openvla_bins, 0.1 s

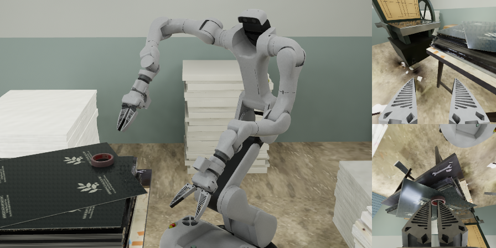R -293 19 1903, -38 89 -27, 83 20 -52, 18. L -7 328 1560, -56 78 -30, -70 -25 66, 119. Base. Camera 880, 0 -94 -34

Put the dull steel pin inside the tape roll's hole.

124 143 135 128 128 129 37 128 128 128 128 128 128 252 128 128 128
